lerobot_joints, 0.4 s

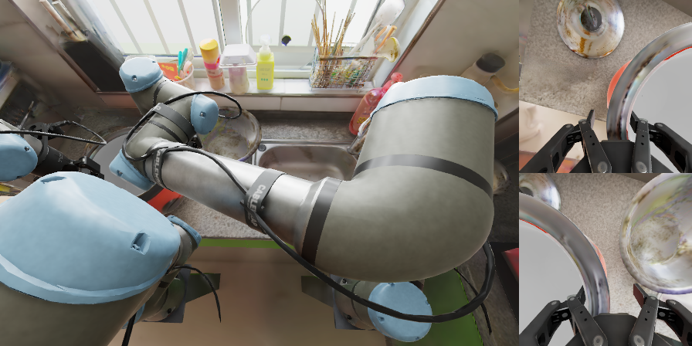R joints -25 -118 -80 -69 95 45, 393 265 334, -3 8 -100, 34 -93 -9, 87. L joints -31 -74 -125 -75 87 39, 300 525 342, 3 -9 -100, 34 -94 9, 67. Camera 69 -6 917, 43 2 -90, 3 -100 -1
{"right_j1.pos": -25.3, "right_j2.pos": -117.8, "right_j3.pos": -79.6, "right_j4.pos": -69.5, "right_j5.pos": 95.3, "right_j6.pos": 44.6, "right_grip.pos": 99, "left_j1.pos": -30.9, "left_j2.pos": -74.4, "left_j3.pos": -124.9, "left_j4.pos": -74.5, "left_j5.pos": 87.5, "left_j6.pos": 39.5, "left_grip.pos": 76}

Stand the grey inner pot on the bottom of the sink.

{"right_j1.pos": -25.6, "right_j2.pos": -116.6, "right_j3.pos": -77.0, "right_j4.pos": -73.3, "right_j5.pos": 95.1, "right_j6.pos": 44.6, "right_grip.pos": 99, "left_j1.pos": -30.8, "left_j2.pos": -73.3, "left_j3.pos": -121.4, "left_j4.pos": -78.9, "left_j5.pos": 87.8, "left_j6.pos": 39.4, "left_grip.pos": 75}
